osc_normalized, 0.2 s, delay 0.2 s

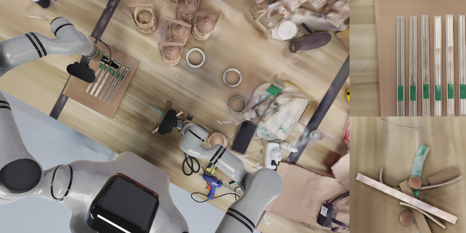R 249 -58 86, 1 6 -100, 100 0 1, 23. L 312 368 121, 0 0 -100, -1 100 0, 65. Camera 295 20 961, -5 -3 -100, 50 -86 0

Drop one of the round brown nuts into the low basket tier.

[-0.005, -0.171, 0.001, -0.012, 0.004, 0.008, 0.67, 0.000, 0.000, 0.000, 0.000, 0.000, 0.000, -0.99]
